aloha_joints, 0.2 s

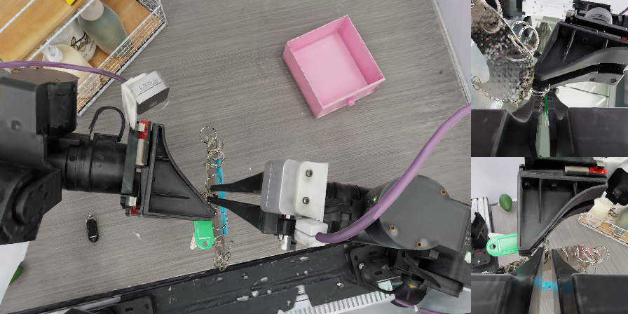R joints 56 59 57 -3 -13 -4, 176 19 354, 36 93 -9, 93 -35 5, 11. L joints -25 83 85 -60 72 -37, 166 41 356, -27 -93 -27, -2 -27 96, 4. Camera 141 5 764, 18 -4 -98, -22 -98 0
[-0.445, 1.457, 1.482, -1.043, 1.256, -0.638, 0.05, 0.975, 1.028, 0.995, -0.057, -0.227, -0.074, 0.13]

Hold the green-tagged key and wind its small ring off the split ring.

[-0.445, 1.458, 1.482, -1.043, 1.256, -0.638, 0.00, 1.002, 1.151, 1.282, -0.459, -0.189, -0.086, 0.13]
